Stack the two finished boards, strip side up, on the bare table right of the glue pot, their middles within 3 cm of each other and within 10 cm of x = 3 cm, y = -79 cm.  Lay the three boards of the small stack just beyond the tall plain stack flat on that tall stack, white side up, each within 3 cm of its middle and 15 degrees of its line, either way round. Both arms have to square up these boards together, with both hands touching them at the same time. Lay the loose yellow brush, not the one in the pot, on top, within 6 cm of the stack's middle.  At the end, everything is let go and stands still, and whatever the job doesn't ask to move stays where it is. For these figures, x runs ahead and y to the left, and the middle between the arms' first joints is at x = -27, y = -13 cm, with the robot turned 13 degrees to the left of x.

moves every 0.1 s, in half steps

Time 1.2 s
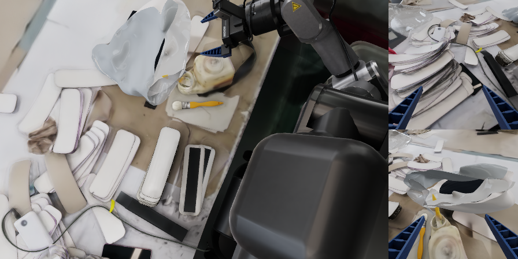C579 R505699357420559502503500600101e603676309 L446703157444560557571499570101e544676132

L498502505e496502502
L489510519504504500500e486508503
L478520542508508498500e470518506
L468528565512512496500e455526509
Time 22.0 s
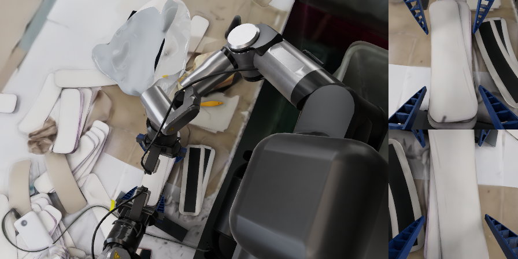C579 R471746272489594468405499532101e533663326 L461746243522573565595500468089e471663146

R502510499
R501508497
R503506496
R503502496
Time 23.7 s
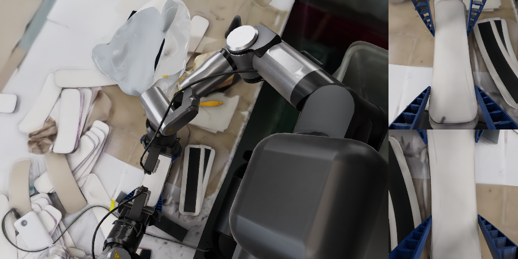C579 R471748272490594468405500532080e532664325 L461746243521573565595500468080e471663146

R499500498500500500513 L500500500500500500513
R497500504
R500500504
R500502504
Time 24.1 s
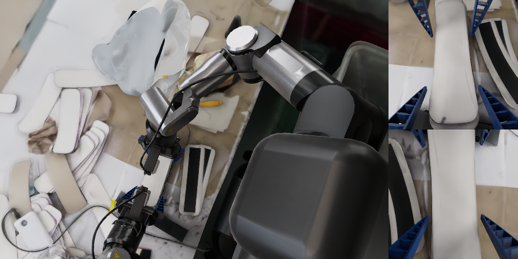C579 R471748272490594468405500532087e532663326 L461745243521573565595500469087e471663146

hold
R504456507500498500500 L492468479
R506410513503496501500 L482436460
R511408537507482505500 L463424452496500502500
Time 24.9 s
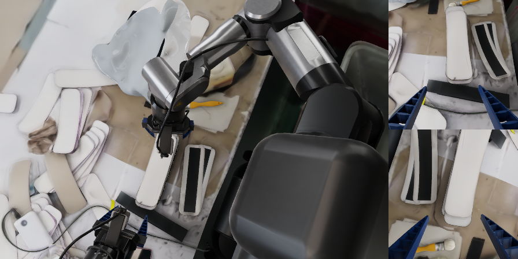C579 R480725288494597476400494502081e539648337 L450723227521575562595499469087e470647135

R539446574514464506460 L455426455496500502500
R521468543506480504465 L471458472
R504490513503496501484e506476508 L487486495
R499498498500500500494e496486502
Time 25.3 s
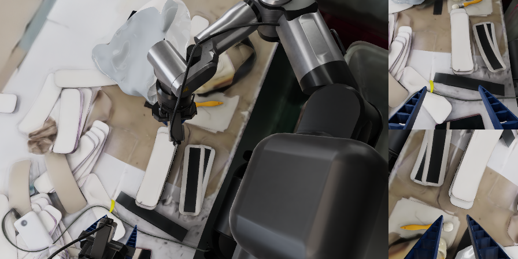C579 R483719296494598479401492490039e544642341 L445716223520576561595499469087e470642133

hold
hold
hold
R502506504501496502500e503500501
R503518514506488504500e503498501
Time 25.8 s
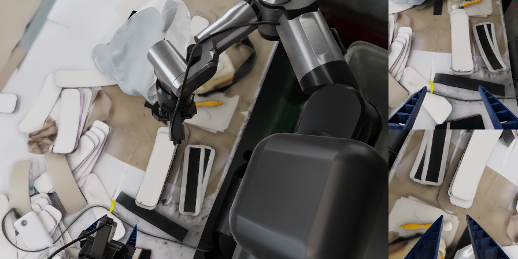C579 R483720296493598480401491487038e544641341 L445716223521576561595499469087e470642134

R505534529514476506500e504496503
R506544539521466510500e506494504
R511552548526456512500e509494505
R516558555528446511500e512494505
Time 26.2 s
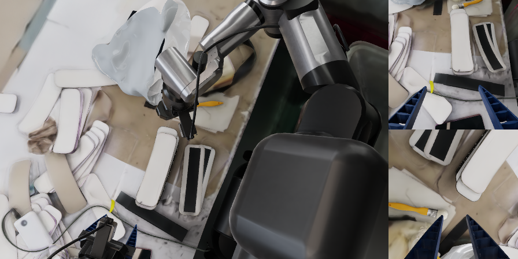C579 R483729305489599494410487458038e545640342 L445716223521576561595499469087e470642134

R520560555529438510500e512492505
R527558554530432507500e513490505
R535556548529428504500e514490506
R539552543528428502500e516490505
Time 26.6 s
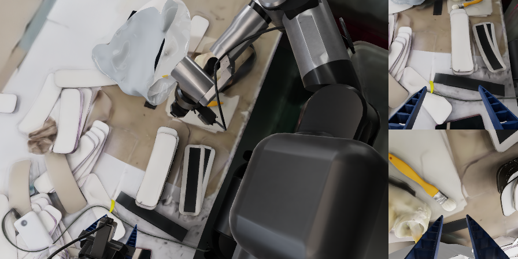C579 R488741316482598508444496417038e548638343 L445716223521576561595499469087e470642134

R542546535525428501500e516490505
R544540525521432498500e516490505
R545534518518442496500e513492505
R541528511513450496500e511494504
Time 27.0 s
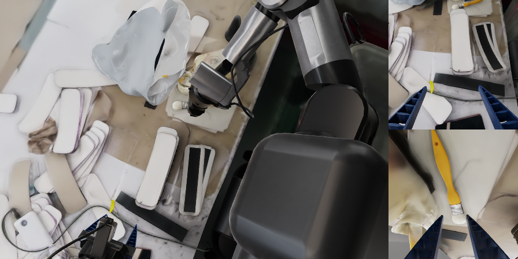C579 R496749321477596513488510401038e551637344 L445716223521576561595499469087e470642134

R532520506509462496500e511494504
R522510505505480497500e505496502
R509504500502492499500e503496501
hold
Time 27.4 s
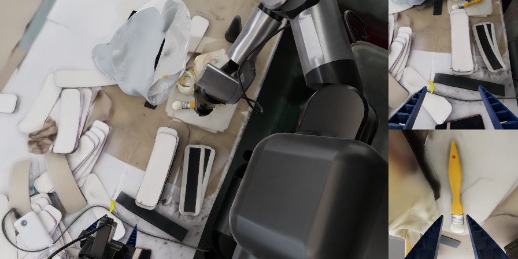C579 R499751322477596513502514401038e552637344 L445716223521576561595499469087e470642134

hold
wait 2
R500504500
R497508499
R496510500
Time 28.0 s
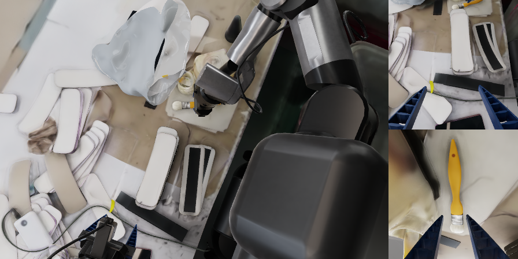C579 R499751322477596513502514401038e551637344 L445716223521576561595499469087e470642134

R498508501
R498508501e511514499
R498510501e511516499
R497512499498502501500
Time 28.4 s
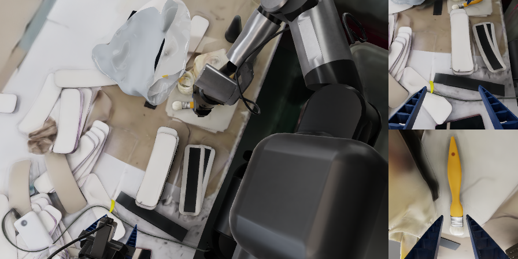C579 R498753322477596513503514401038e552639344 L445716223521576561595499469087e470642134

R498508501
R498508501
R497508499
R497510499
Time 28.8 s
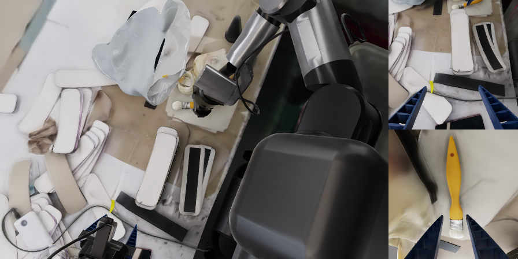C579 R498755322477596512503513401038e552641344 L445716223521576561595499469087e470642134

R498508501
R498508501
R500510500
R500510500
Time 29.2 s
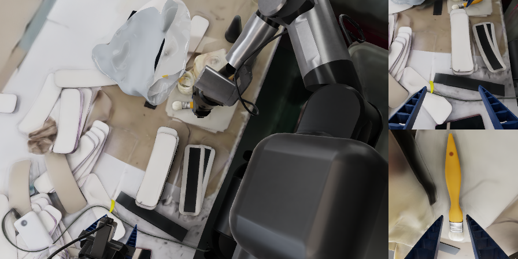C579 R498757322476596512503513401038e551642343 L445716223521576561595499469087e470642134

R500510500
R500510500
R502510499
R503510501
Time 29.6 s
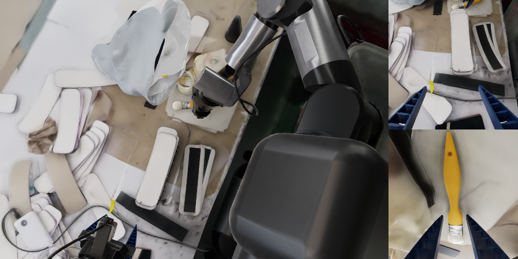C579 R498758322476596512502513401038e551643343 L445716223521576561595499469087e470642134

R503510501
R503510501
R500500500
hold
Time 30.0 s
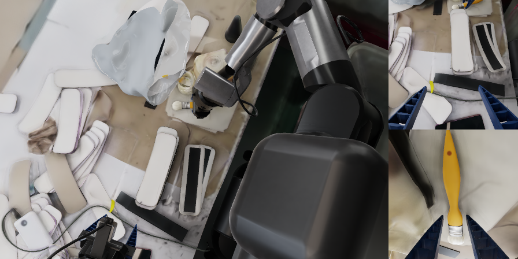C579 R497759322476596512502513401038e551643343 L445716223521576561595499469087e470642134

hold
hold
hold
R500500500500500500463
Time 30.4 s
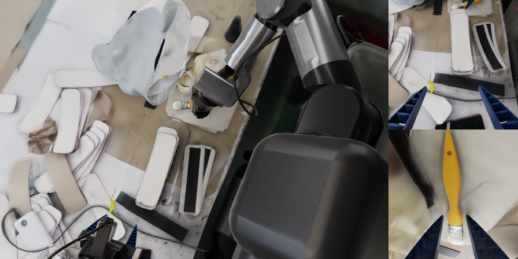C579 R497759322476596512502513401031e551643343 L445716223521576561595499469087e470642134

R500500500500500500463
R500500500500500500477
R500500500500500500477
R500500500500500500477
R506462495
R513424491
